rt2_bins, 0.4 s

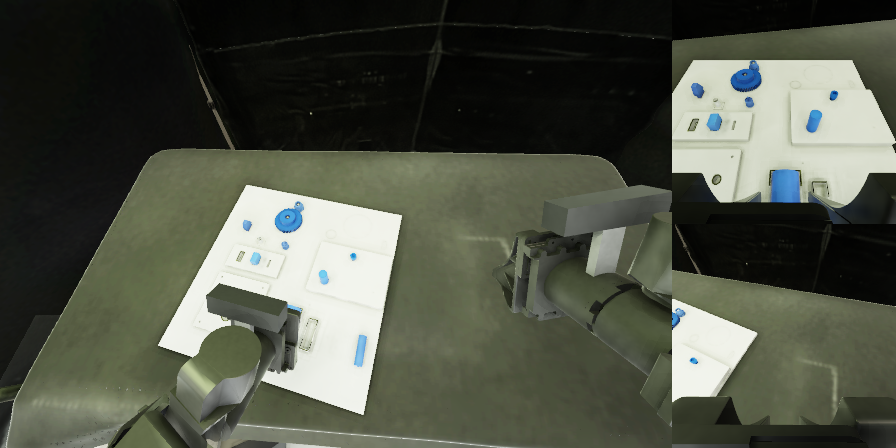R 332 -248 160, 78 12 -62, 16 -99 1, 30. L 289 91 50, 79 -21 -57, -26 -97 0, 48. Camera 189 -28 543, 51 5 -86, 1 -100 -5

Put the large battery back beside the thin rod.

0 128 128 128 128 128 128 152 128 128 128 128 129 127 89
